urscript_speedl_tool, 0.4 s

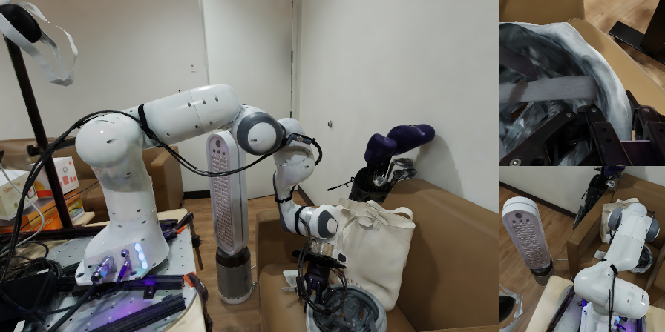R 174 689 608, -31 77 -56, -81 10 58, 27. Camera 563, -1 30 95, 100 4 0

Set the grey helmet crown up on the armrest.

speedl(in_tool([0.036, -0.002, -0.051, 0.02, 0.01, -0.02]), a=5)
rq_move(254)
